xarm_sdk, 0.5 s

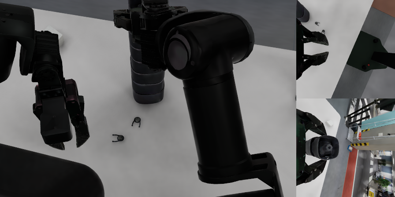R 649 12 283, 78 25 -57, 30 -95 0, 82. L 389 121 120, -11 -6 -99, -42 91 -1, 26. Camera -13 -144 951, 55 13 -83, 23 -97 0
right.set_servo_cartesian([648.9, 12.1, 282.9, -179.7, -55.3, 17.2])
right.set_gripper_position(734)
left.set_servo_cartesian([388.9, 120.8, 120.1, -179.6, -7.2, -155.4])
left.set_gripper_position(237)

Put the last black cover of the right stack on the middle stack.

right.set_servo_cartesian([645.9, 11.4, 268.9, -179.9, -55.1, 17.4])
right.set_gripper_position(371)
left.set_servo_cartesian([388.9, 120.6, 120.1, -179.6, -7.2, -155.4])
left.set_gripper_position(241)
